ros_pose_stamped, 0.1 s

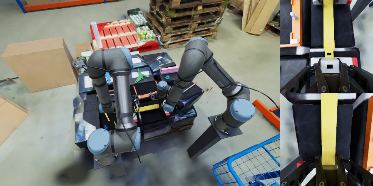R 389 -80 15, 0 0 -100, 100 1 0, 45. L 389 166 37, 1 -26 -96, -100 -1 0, 57. Camera -264 245 1146, 59 -12 -79, -22 -98 -1
right_pose: {position: {x: 0.3892, y: -0.0800, z: 0.0147}, orientation: {x: -0.703, y: -0.711, z: -0.001, w: 0.002}}
right_gripper: {position: 0.0455}
left_pose: {position: {x: 0.3893, y: 0.1657, z: 0.0365}, orientation: {x: 0.703, y: -0.699, z: 0.096, w: 0.093}}
left_gripper: {position: 0.0575}

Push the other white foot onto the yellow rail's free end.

right_pose: {position: {x: 0.3890, y: -0.0803, z: 0.0146}, orientation: {x: -0.703, y: -0.711, z: -0.001, w: 0.002}}
right_gripper: {position: 0.0052}
left_pose: {position: {x: 0.3883, y: 0.1619, z: 0.0365}, orientation: {x: 0.702, y: -0.700, z: 0.096, w: 0.093}}
left_gripper: {position: 0.0175}
